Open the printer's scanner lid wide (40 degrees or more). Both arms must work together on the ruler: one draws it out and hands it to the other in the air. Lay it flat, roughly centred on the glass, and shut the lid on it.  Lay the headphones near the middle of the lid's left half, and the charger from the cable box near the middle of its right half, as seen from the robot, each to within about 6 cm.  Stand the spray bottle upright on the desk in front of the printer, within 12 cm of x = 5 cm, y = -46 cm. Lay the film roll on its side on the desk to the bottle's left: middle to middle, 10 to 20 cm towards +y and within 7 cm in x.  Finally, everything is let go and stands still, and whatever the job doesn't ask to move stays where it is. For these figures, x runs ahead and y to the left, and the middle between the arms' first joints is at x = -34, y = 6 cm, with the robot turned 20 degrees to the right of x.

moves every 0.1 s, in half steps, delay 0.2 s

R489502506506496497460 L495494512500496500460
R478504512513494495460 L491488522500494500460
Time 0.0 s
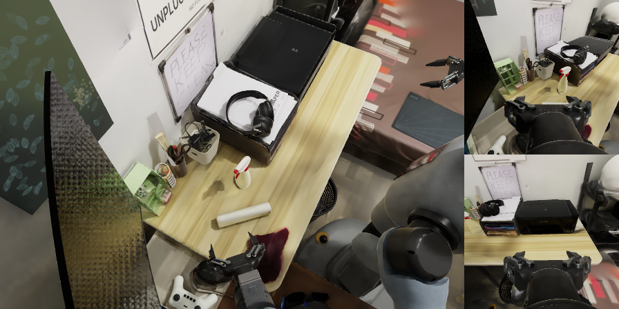C563 R665721444427557537548504588103e752692333 L494719304476559577596501529104e586690197

R450508525527486492460e511474532 L484472553499488499465e457460493
R428514534536480487466e515470552 L473460576499480499484e434400486
R408524538543476483479 L473458595496478499495
R400522544549474482489 L470458600494476497500
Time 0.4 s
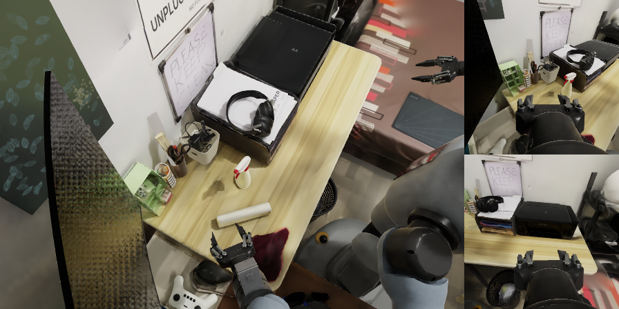C563 R657722450427555541540485591052e753690340 L488713313468558575592500539061e577683197

R394518544552470482500 L465464606493478499500e360410537
R396518545550470481500 L456474607493480499500e348448559
R399522548549472482500 L446486606493484499500
R400522549550474481500 L436492605494486500500
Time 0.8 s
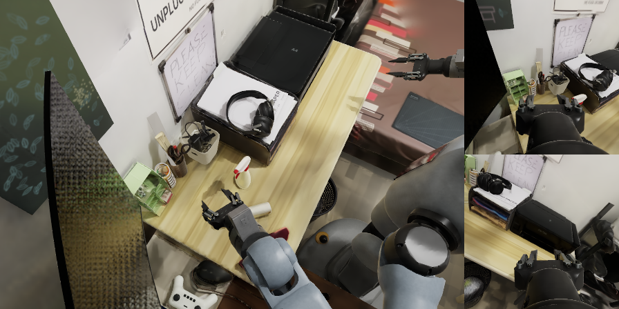C563 R639725459426549546520451585042e753687356 L481706331457561567584500554060e556667201

R403526549550474481500 L429504601496488499500
R401524548550472481500 L426512598496492499500
R406526552550474481500 L419518594496492499500
R406526555550474481500 L419518594496492499500
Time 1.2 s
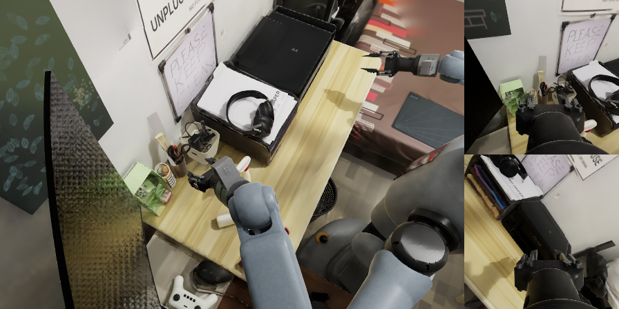C563 R618729469423541549497422562042e748678382 L469705353452564560579502561060e527667220

R416526550546476480500 L416516594494492500500
R425528546542480481500 L415512593494492500500
R451522536531486487500 L423516584496492499500
R471518522519492491500 L427514574497490500500
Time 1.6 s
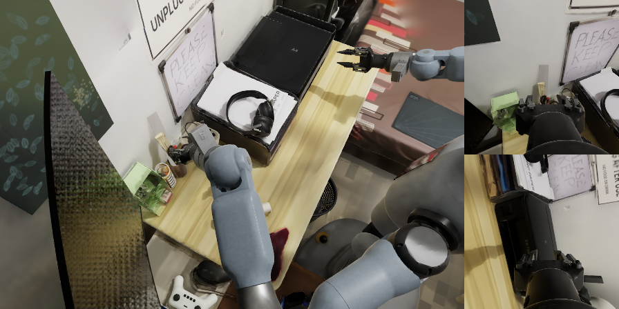C563 R598732478419534547478407528042e733665408 L454709374450566556577503564060e511670242

R492512514507498495500 L445510548497492500500
R499506504 L464508530e488472543
R503502503 L478504509e495472517
L490496502
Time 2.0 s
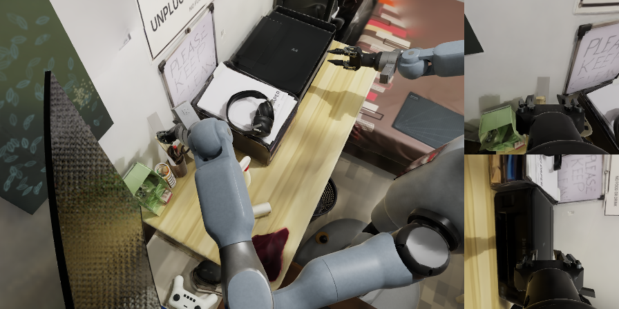C563 R592734482418532547472405516042e723660416 L444712387448567553574504567060e504669259

L496498499
hold
hold
hold
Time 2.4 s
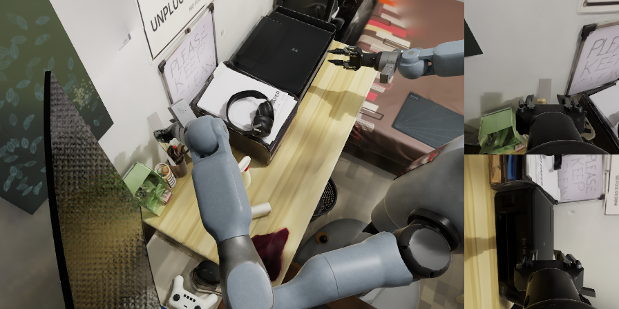C563 R592734482418533547472405516042e723660417 L442712388448567552574505568060e503666261

R492510506 L492510506500498500493
R483518509 L486520515500500500493
R476524511 L478540524497500500495
R474526514 L470550527e493486537
R478522512 L470546527e495482538
R486518509 L468532520
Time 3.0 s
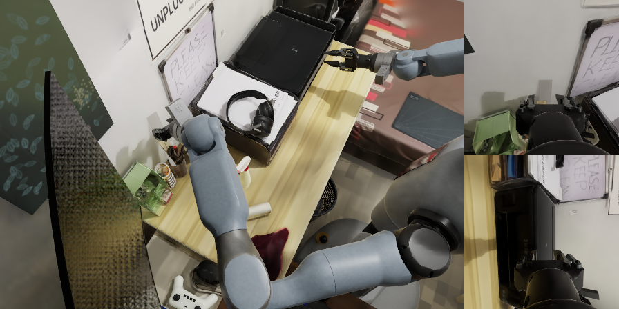C563 R588739484418533547472405517042e717660421 L438718393448567552574505568054e502666266

R491514510 L474522517
R490512507 L481526515
R489510506 L489516506500500500472e499482513
R489512506 L494508500500500500472e500476506
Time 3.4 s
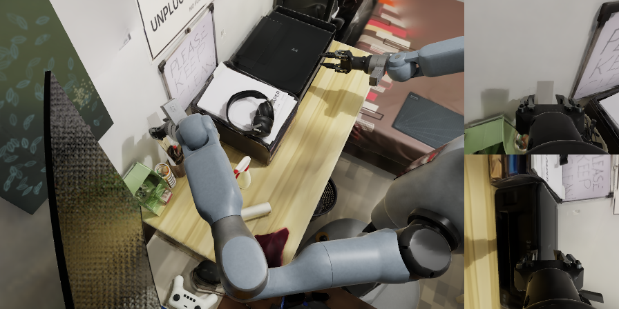C563 R586742485418533547472406517042e712660424 L433723397447567552573505568054e502664272

R485506511 L497496497500500500479
R484500512 L499496501500500500487
R486494509504498504500 L497498500500500500487
R493492505507498510500 L497498500500500500487
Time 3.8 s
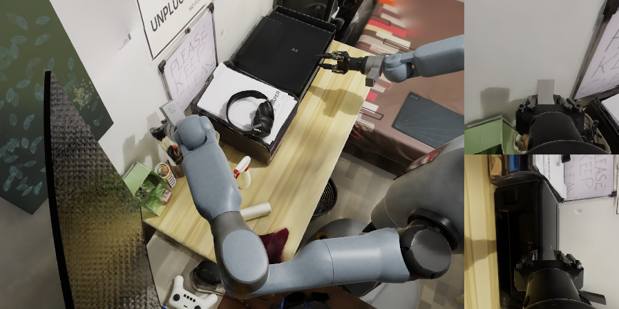C563 R583744487418533547472406516042e709661426 L433725397448568552573505568039e502662273

R499490501509500517500 L499484499503500503490e503476497
R500484500512500519500 L499472499506500505490e502470491
R500476500515500522500 L501446499507500507490
R499472501515500525500 L504436498510500507490
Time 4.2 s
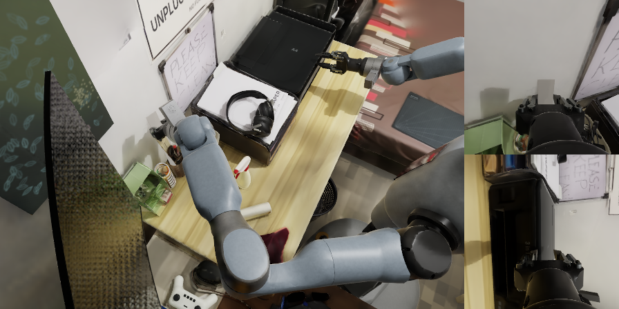C563 R583743487415524548479403512042e707662427 L433723397447566553573505568039e502660272

R493464505512500522500 L504420498510500507490
R485456508511500518500 L507414498510502507490
R478440512509500514500 L507408501510502507490
R474432514506500508500 L507414498509500505490e509470481
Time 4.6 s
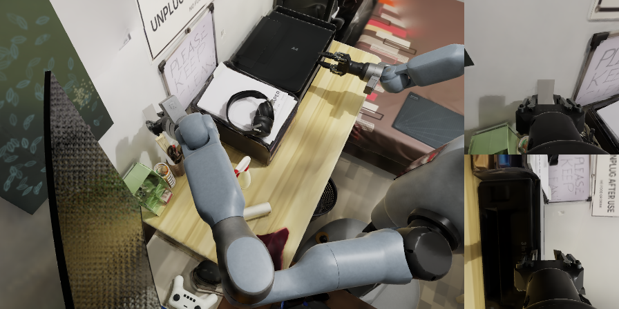C563 R583739487413508549493400504042e706666428 L433710397444560557573504568039e503656268

R471414517503500506500 L507412498512500508490e510472477
R469398515 L506412497516500512490
R467392516503500503500 L507420495515502511490
R465396514501500501500 L510418501513502509490
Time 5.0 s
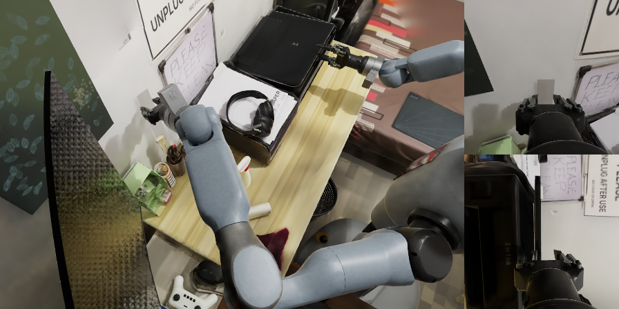C563 R579727490413505549496400503042e707664427 L433689396439550562572502569039e505652263

R460390517500498500500 L509408502512502508490
R455390519501498499500 L508410500509502505490
R449388523501500499500 L517412491507500504490
R443394526 L526414486e512472484
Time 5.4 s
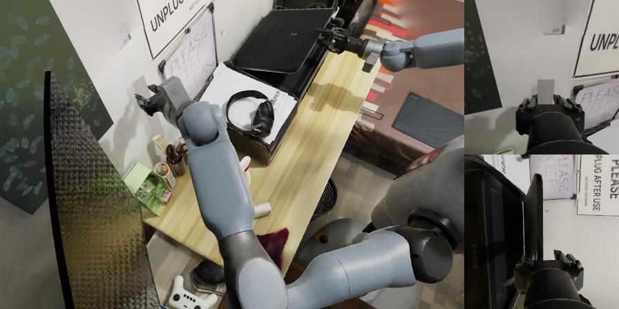C563 R574713493413509549492400505042e709659425 L434674396438543565573501569039e506650259

R438398529501498499500 L555434502506498497490e511468494
R436406531500498497500 L574450520508496494490
R431410534500498497500 L591476537508496491490
R428416537500500497500 L591478543509494490490
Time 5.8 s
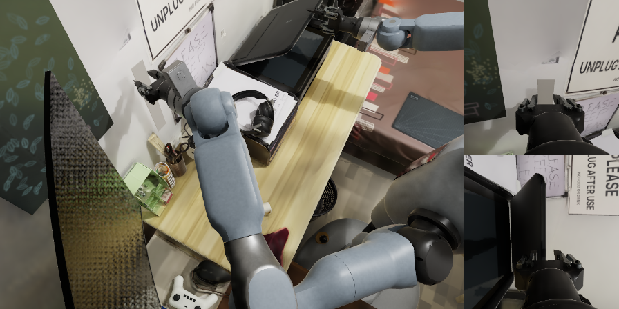C563 R562695499414514549488401507042e703652427 L442658395436540566570496571039e507645259

R425426540500500497500 L594482548511494488490
R425434540 L593482547511492488490
R442450531501498499500 L591484546511492488490
R461464521 L591486549511494488490
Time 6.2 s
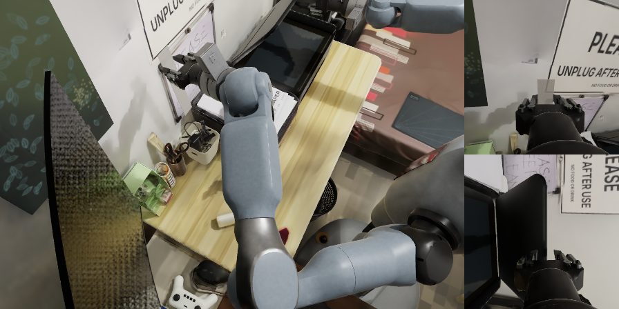C563 R550684506414517549485401509042e693648430 L457655402435540564565486575039e507641265

R490478502 L590492547511494488490
R512484487 L588496549509494490490
R539494457499502501500 L590502550508494488490
R554504435496500502500 L588506552508492488490
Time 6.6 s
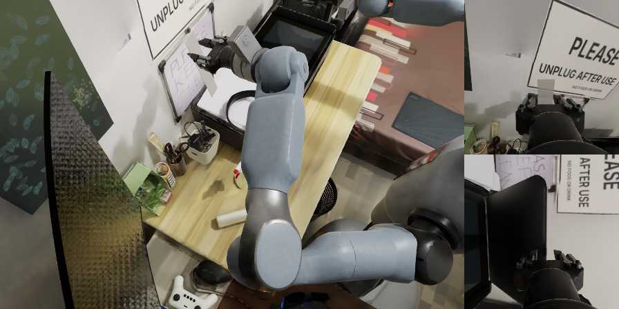C563 R545679509414518548484402508042e688646431 L474652411434541563558474577039e508636276

R530510400479500514522 L586512552509492490490
R499510380464504524522 L583516552508494491490
R467506358457502529516 L581520550507494490490
R460508360455504532500 L580520552508494488490
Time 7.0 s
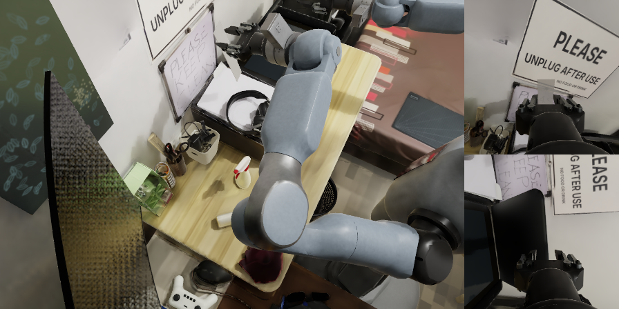C563 R553679497415516550492402519053e699648428 L491653421433541562551464578039e510631291

R457508360453504533500 L576520551507494490490
R459512359452504532500 L573520548507494490490e535478571
R459510359452504532500 L555514537507496493490e529480551
R457510360453504533500 L535508524504496496490
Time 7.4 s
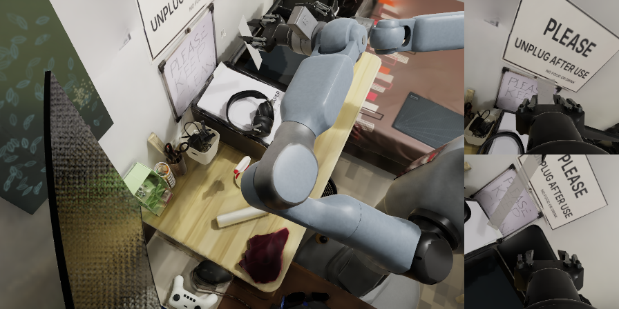C563 R547680472414513550517415550063e700653429 L507657431433543561544456578039e515628305

R461510371457504529500 L513506509
R465508381460502526500 L504504504
R477502416471500520500
R485504443484500512500
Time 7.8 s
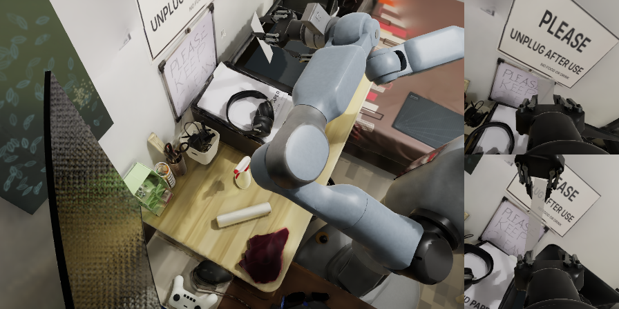C563 R539682445414509551538445574063e690660433 L513658436433543561541453578039e519625312

R493500475493502505500 L501504499
R495500485 L501504499
R500498497
hold
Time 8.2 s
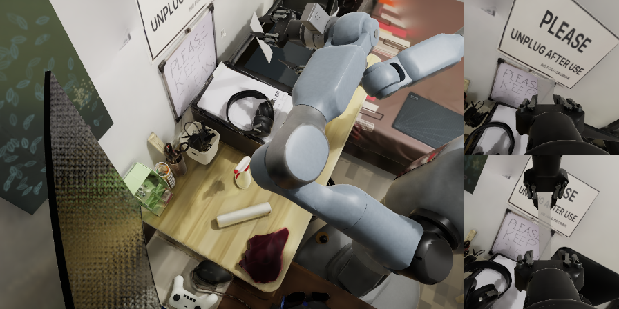C563 R537682438414509551541453578063e684663434 L513658436433543561541453578039e519625312

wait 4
R487500505
R476502511
R454504529
R438506541
R438506544
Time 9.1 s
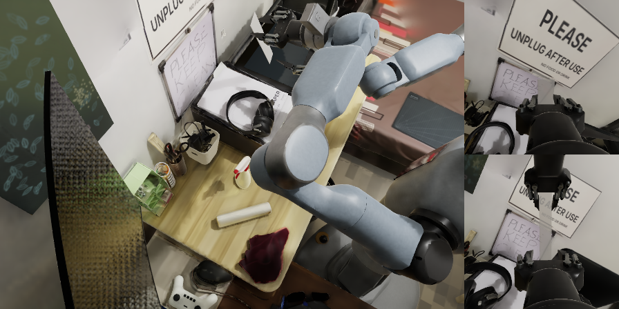C563 R532683439414509550540453578063e680663435 L513658436433543561541453578039e519626312

R446506540
R460504531
R470502527
R484500518500500503461
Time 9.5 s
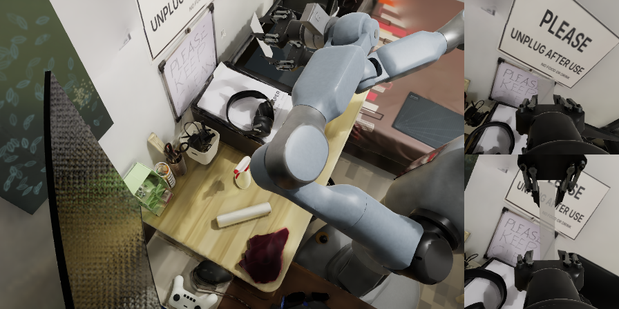C563 R522684445414509550540453578063e672663435 L513658436433543561541453578039e519626312

R495500509500500503461
R499502504500500500471
R500502503499500499487
R500502503499500499487
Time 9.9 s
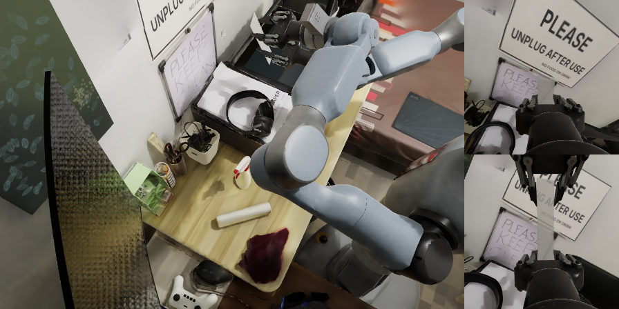C563 R519684447414508550541453578039e669664436 L513658435433543560541453579039e519626312

R500502503500500500487
hold
hold
hold
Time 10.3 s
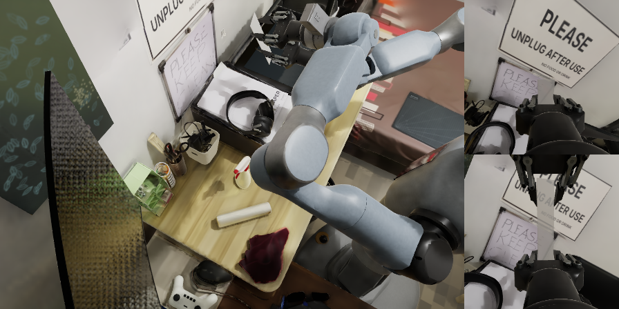C563 R519684448414508550541453578039e669664436 L513658435433543561541453578039e519626312

hold
L501500501500500500524
L501500501500500500524
L500500500499500501519
L497500497500500500506
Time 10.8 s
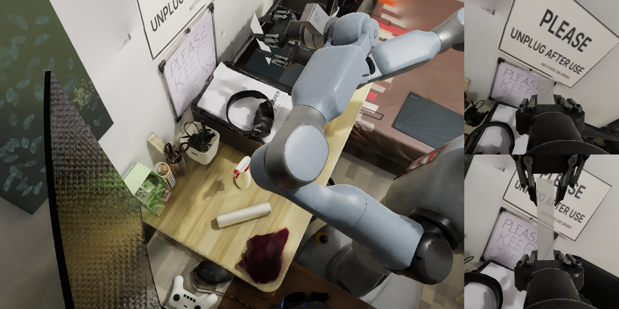C563 R519684447414508550541453578039e669664436 L514658436434543561541453578056e519626312

hold
hold
hold
hold
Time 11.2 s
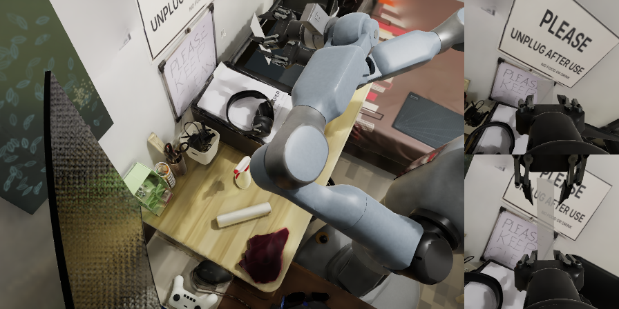C563 R519684447414508550541453578039e669664436 L513658436433543561541453578061e519625312

hold
L510494493
L518488484
L539474460499502504500
L556466440495506509500
R509506508501498493490 L532488442486522527500
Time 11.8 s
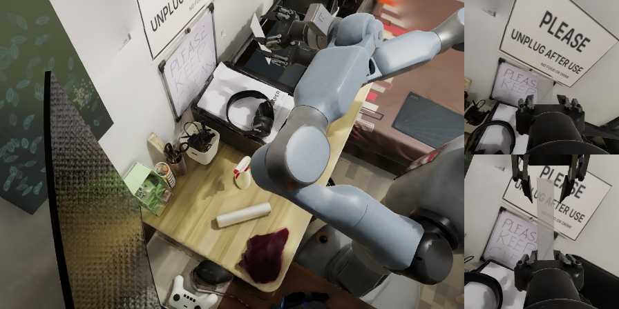C563 R519684448414508550541453578039e670664436 L516657433433543561542454578061e519624310

R515512516504494487490 L495516452478534545500
R536520538510488471490 L470546453470536551500e485490407
R552534556514484458490 L474546457470538551500e492488406
R568534579518482451490 L470540456471536549500
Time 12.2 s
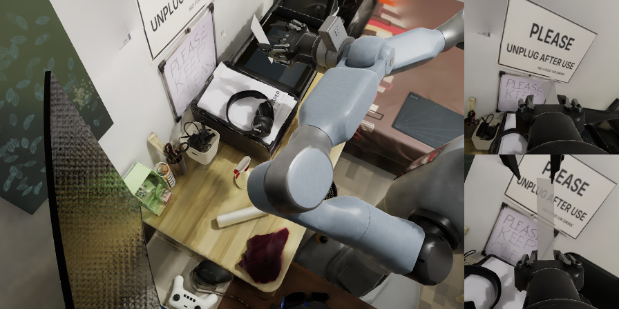C563 R521687449413514547534448579039e674661435 L519655423435535568563474573061e517622298

R570540581519478447490 L470546456471536549500
R574540588520480445490 L470546459471536549500
R575540590520480445490 L469548457469536548500
R575540590520480445490 L467546459471536549500
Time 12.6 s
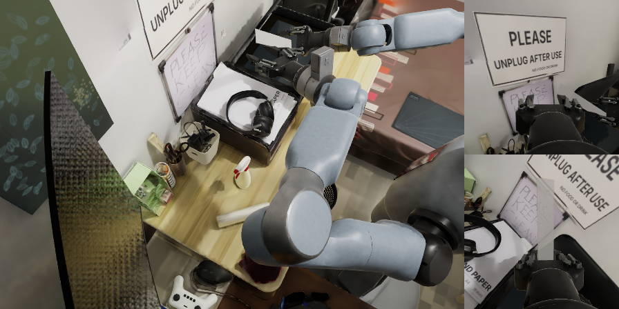C563 R534697462416541536498432574039e686651432 L513662416444527578583516554061e514623278

R573540592519480447490 L464544456471534549500
R563552591516478447490e453448492 L464548456471534547500
R558562597513478447490e430460496 L463542458471534547500
R545578599508480450490 L460546461471534547500
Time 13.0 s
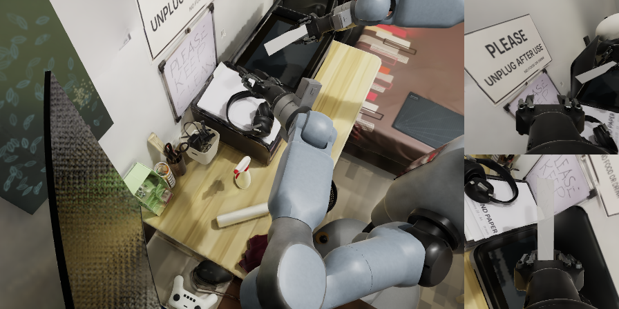C563 R549707478433567530459432560039e684641430 L507671408457525587580556523061e513630259

R531586599502484456490 L456544465469534545500
R519598591497486462490 L452550469466532542500
R514594589494488468490 L449548475464532543500
R511574567496494478490 L448554479458532540500
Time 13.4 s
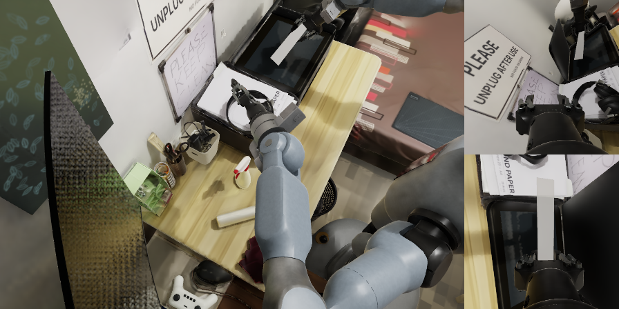C563 R556727496457588522426452547039e663641431 L500682400474535590553583483061e516634246

R509554549499500486490 L446554485455530537500
R504540525500500494490 L444558492453528536500e504444561
R500540511 L445564495450526533500e500446579
R502536504 L449568499447526530500
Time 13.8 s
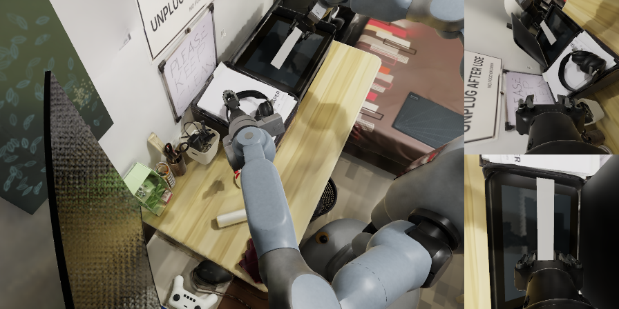C563 R558739505466592519420462546039e648650431 L494693398482554582524583450061e519627250

R500532500 L449564505448526533500
R498518496500498497514 L448566506448526533500
R500506497500498497510 L452568505446526532500
R499498499500500500507 L449568505446526532500
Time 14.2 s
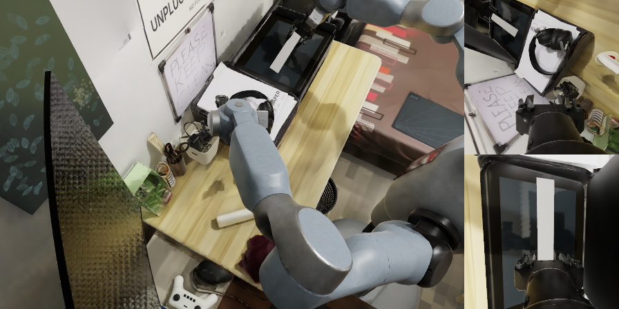C563 R558745507467592519420462546039e646654431 L485707397481578560493560420061e520616270

L451568506447526530500e511504630
R501484493 L455560502453522527500e508518613
R501468487 L463552504460520523500
R506430476502500504500 L475532507474514517500
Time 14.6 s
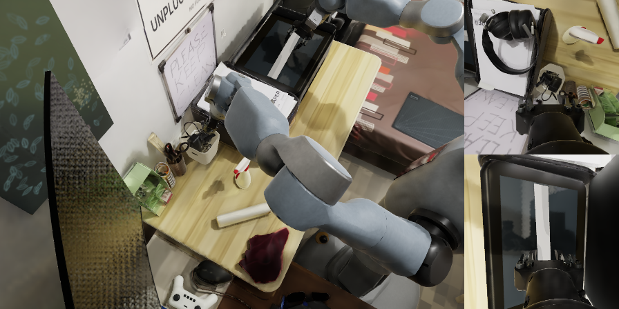C563 R558745506467593519419462546047e646653431 L476722397471591531467521408061e524612296

R511404467505500507500 L480522504482506511500
R510376468508498512509 L486510498492502506500
R504370469511496518509 L494504500
R505362480512498522507 L496500499
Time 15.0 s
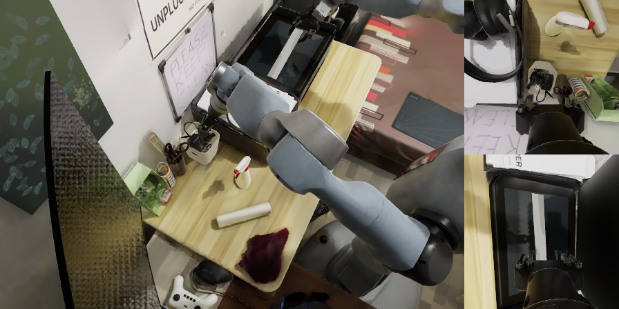C563 R560730503464591521421458545048e656643431 L473728398463591517457500410061e526615310

R503360481512498525500e593464488
R502368486512498525500e583478487
R499380486511498524500
R498414487509498517500
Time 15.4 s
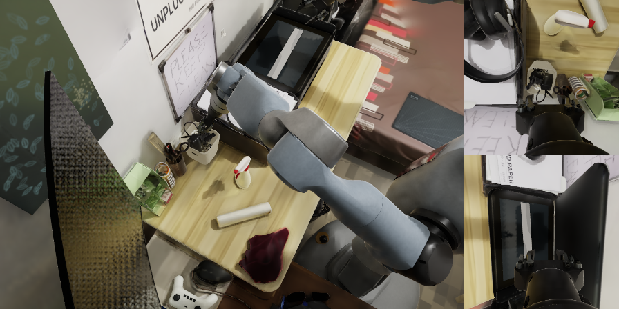C563 R562703501451582529429443541056e673633428 L472729398463591517457499410062e526615310

R498442490506498511500 Le493506493
R500478494 Le493506493
R498490496
R498498496
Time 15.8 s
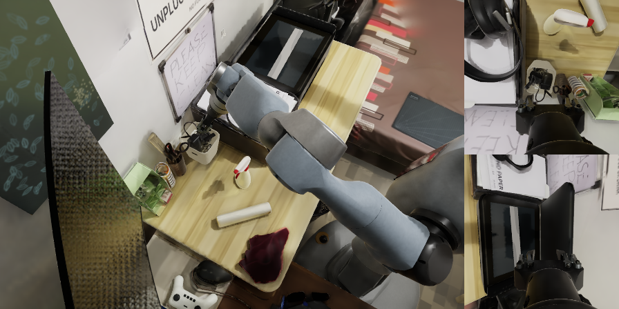C563 R562687500442575533435433537056e682631426 L472728398463591517457499410062e525616310

R498498496
R499498499
R499496499
hold
hold
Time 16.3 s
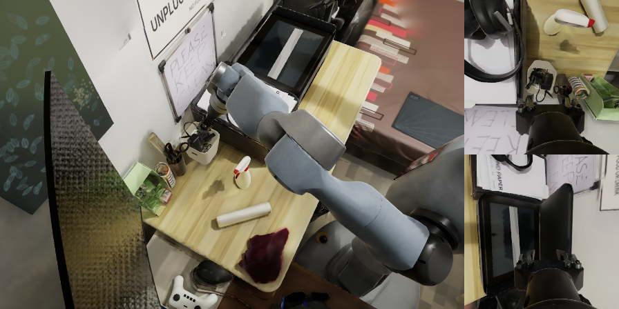C563 R562687499442574533435433537056e683631426 L472728398463591517457500410062e525616310

hold
hold
R492490503 L497514500496504502491
R482478508501500501500 L494528500493508505491
R464454521504500504500 L493558502485516508493
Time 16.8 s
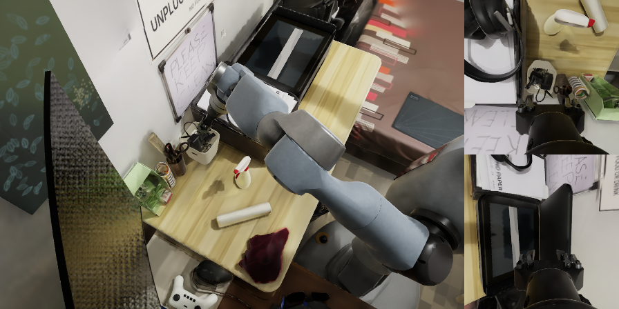C563 R562686499442574533435433537056e682630426 L472729398463591517457499410061e525617311

R453440530503500506500 L487578499479520511500
R446460535503502506500 L489576500482516508500e486548539
R448488539 L487558499489510503500e481544521
R466540528500502503500 L487540505496506502500
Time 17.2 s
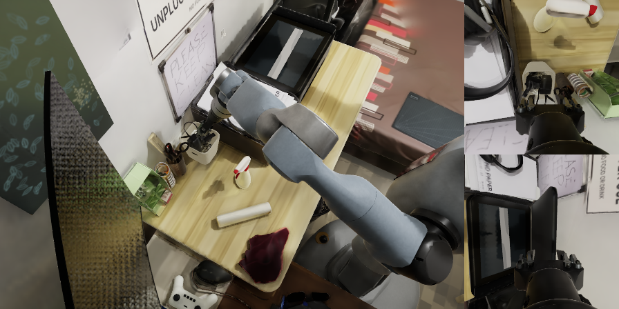C563 R552676503439571535438430534056e674629426 L469742398458590511446485417053e524622318

R480566519502500504500 L487532505
R531580490503500508493 L487530505
R568578462506500511493 L485530502
R584580447506500514491 L486526501e485530502
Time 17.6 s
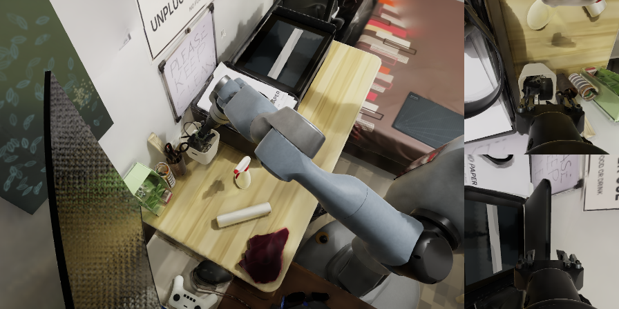C563 R548683507436568536440427533055e671632428 L467749399458590510444483419053e522628321

R572588439506498514494 L487522502e484528499
R565598441506496514493 L494512503500500500469
R561600445508496512495 L500502503500500500469
R556610451505498513493 L501498501500500500478
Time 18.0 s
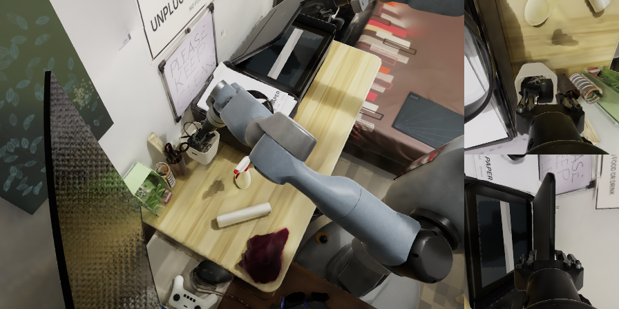C563 R563697500429558541450418528046e695640427 L465754399457590510444483419049e519633321

R551612457505498513495 L501498501500500500487
R545620466505500513489 L501498501500500500487
R538622470506500514491e525556496 L501498501500500500487e493506493
R532612475506500511494e511548502 L501484501e492500488
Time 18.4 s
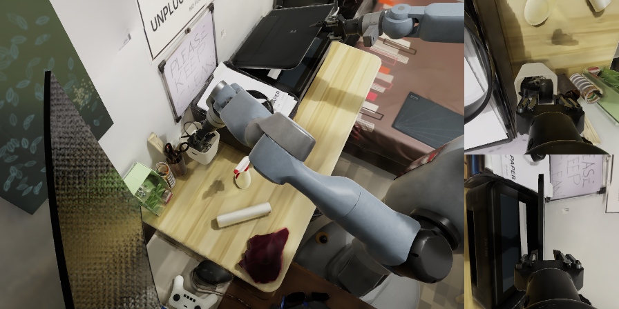C563 R574716493423547544459412522038e709651424 L465754399457590510444483419037e519633321

R526602481505500510500 L503474500
R516572488502500507500 L503450500
R514558494 L504434501
R511536497 L504424501
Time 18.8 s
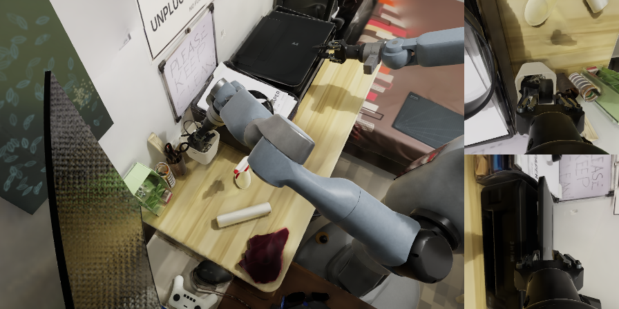C563 R580736489419537546467407518031e711660424 L465750399458590510444482419037e519632319

R515530495 L507426501
R526520489 L516428504503498497490
R536510484 L521428506504498493490
R536500479 L537424510508496488490e501474466
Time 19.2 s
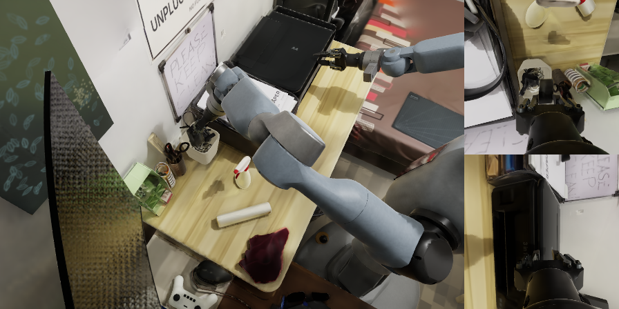C563 R582743487419537545468407518031e711662424 L467736399458590510445483418037e521625315

R532494475 L549418515512492484490e501474463
R531470458496500502529 L563418520513490480490
R533448443494500503529 L566418523513490480490
R490428428477496517521 L568424527513490480490
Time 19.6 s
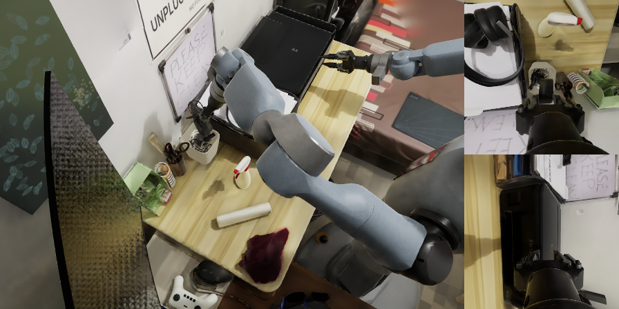C563 R590741482419538546467407519038e720662419 L477720402469594514448496414037e522619309

R448420417461494527505 L568428530515488478490
R424414417457494531500 L571436538517488478490e495498482
R424420417456494530500 L574442544517488478490e491504486
R424424417456492530500 L580456549516488474490
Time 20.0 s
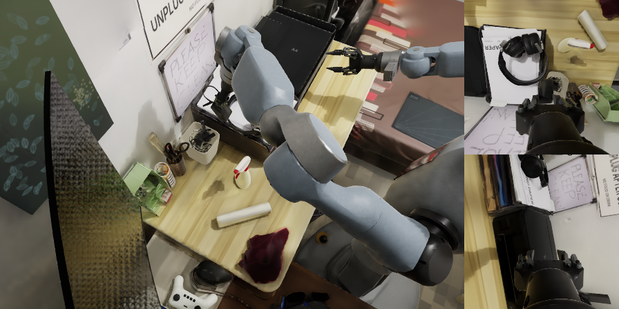C563 R586728469414535537479409537059e727663413 L490707407481596521455510411037e524615306

R424422417456492530500 L580466555515488475490
R426424418456494530500 L577474558516486477490
R424422417456494530500 L580478560516488477490
R432432424459494527500 L580482560515488475490
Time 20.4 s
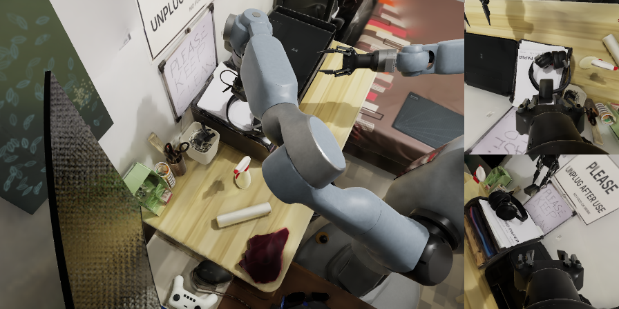C563 R571712453406524524497424565059e724661416 L507699418496595531468528410037e523615306

R438438429463494526500 L583484560515488475490
R457460449474496517500 L577482558515490478490
R473478464485496511500 L576484556513490477490e491520516
R488492486492498506500 L558490540509494484490e491520513
